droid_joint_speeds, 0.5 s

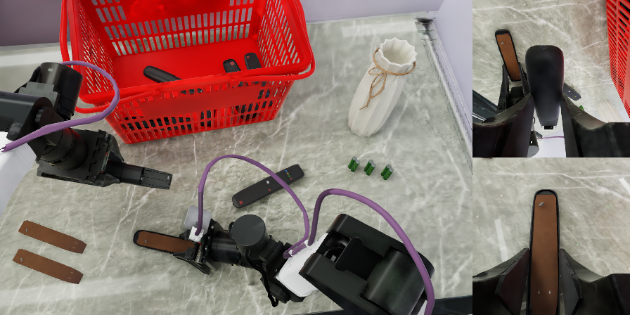R joints 52 124 43 63 -23 -7, 243 110 18, 23 94 -27, 97 -23 0, 35. L joints -10 95 92 -75 0 -88, 327 209 197, 21 -4 -98, 96 -21 21, 32. Camera 14 0 870, 44 0 -90, -1 -100 0

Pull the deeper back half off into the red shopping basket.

[0.00, 0.01, 0.00, 0.02, 0.00, 0.00, 1.00, 0.11, 0.00, 0.16, 0.72, 0.07, 0.02, 1.00]
